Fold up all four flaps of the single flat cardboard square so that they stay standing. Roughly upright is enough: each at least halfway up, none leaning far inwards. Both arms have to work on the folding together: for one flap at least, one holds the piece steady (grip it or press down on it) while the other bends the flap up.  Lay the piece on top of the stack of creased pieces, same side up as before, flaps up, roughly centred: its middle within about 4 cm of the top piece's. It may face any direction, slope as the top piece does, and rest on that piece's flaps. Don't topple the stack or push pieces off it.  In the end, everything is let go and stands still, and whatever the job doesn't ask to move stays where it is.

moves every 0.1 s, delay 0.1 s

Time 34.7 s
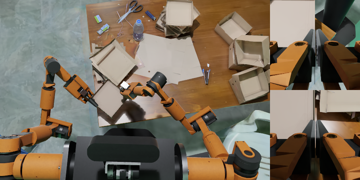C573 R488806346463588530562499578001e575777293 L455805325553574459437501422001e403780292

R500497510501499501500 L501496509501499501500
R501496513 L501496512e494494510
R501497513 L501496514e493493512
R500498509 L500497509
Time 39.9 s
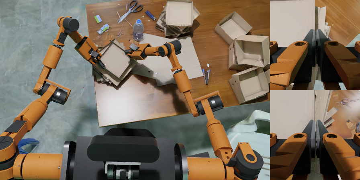C573 R493805401450578537557498582001e577764310 L462802377545585471443503418001e405749329

R500503499 L500503500
R500502500 L500502500e494501500
R500502500 L500502500e494500500
R500502500 L499502500
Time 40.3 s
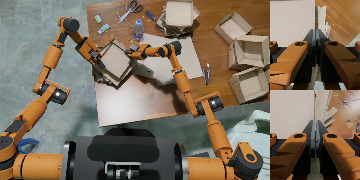C573 R493806401450578537556497582001e578764310 L463803377545585471443502418001e404749329

R500502500 L500503500
R500503500 L500502500
R500503500 L500502499
hold
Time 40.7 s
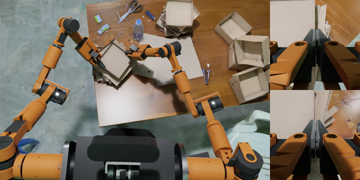C573 R493807401449578537557497582001e578764309 L462804377545585471443502418001e403749329

Re495501498
Re495500498
hold
hold
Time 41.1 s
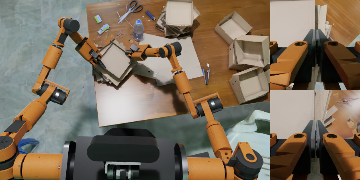C573 R494807401449578537557497582001e577765309 L463804377545585472443503418001e403749329

hold
hold
R500500500500500500532 L500500500501500500532
R500500500500500500532 L500500500501500500532
R500500500500500500525 L499501500500500500526
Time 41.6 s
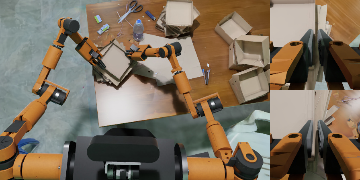C573 R494807401449578537557497582016e577765309 L463804377545585472443503418016e403749328

R500500500500500500507 L500500500500500500508
hold
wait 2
R502494499 L499494500
R504489498 L499489500
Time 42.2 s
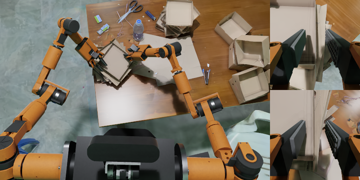C573 R494807401450578537556497583032e577765309 L462804377545585472443503418032e403749328

R504487497 L499487501
R504487497 L500487501
R505488497 L500487501
R504492498 L500490500
